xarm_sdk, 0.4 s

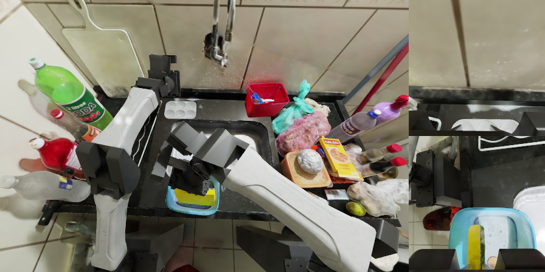R 215 89 145, -23 45 -87, 96 -6 -29, 10. L 636 215 106, 77 0 -63, 1 -100 1, 40. Camera 159 57 625, 45 2 -89, 4 -100 0
right.set_servo_cartesian([214.7, 88.9, 145.4, -161.8, -24.4, 78.5])
right.set_gripper_position(119)
left.set_servo_cartesian([635.9, 214.8, 106.2, 178.8, -50.8, 1.5])
left.set_gripper_position(461)

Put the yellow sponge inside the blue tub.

right.set_servo_cartesian([225.8, 96.8, 101.8, -150.9, -22.7, 74.0])
right.set_gripper_position(46)
left.set_servo_cartesian([635.9, 214.8, 106.2, 178.8, -50.7, 1.5])
left.set_gripper_position(464)
